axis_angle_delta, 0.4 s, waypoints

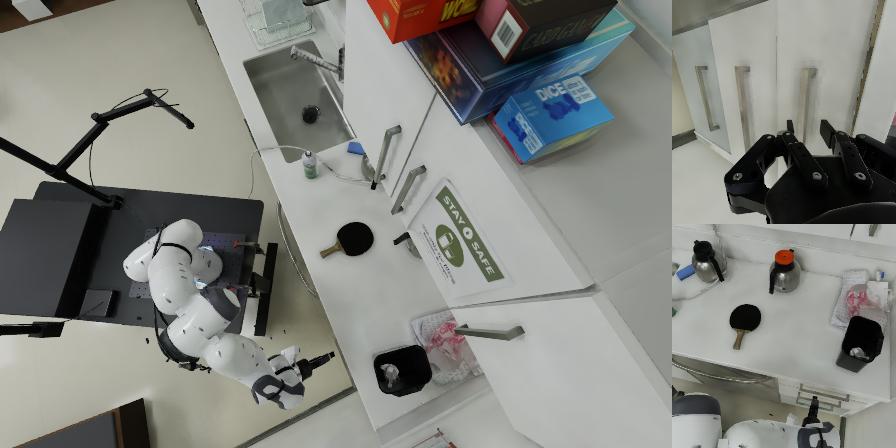R 555 -334 -89, 73 37 -57, 51 27 82, 42. Camera 576 -192 1296, -2 31 -95, 100 6 0

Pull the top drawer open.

position: 4.8 1.7 -2.6; rotation: 0.72 -0.67 -0.16 2.2; gripper: 4.2
